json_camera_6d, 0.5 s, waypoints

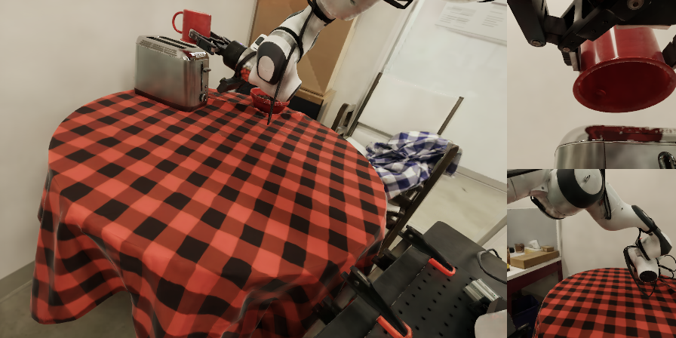R -162 -407 736, -81 -57 14, 43 -42 80, 81. Camera 345, 22 -81 -54
{"arm": {"position": [-0.162, -0.407, 0.736], "rotation": [0.392, -0.712, -0.583, 0.432, -0.417, 0.800], "gripper": 0.081}}

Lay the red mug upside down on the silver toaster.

{"arm": {"position": [-0.177, -0.418, 0.752], "rotation": [0.409, -0.692, -0.595, 0.477, -0.393, 0.786], "gripper": 0.041}}
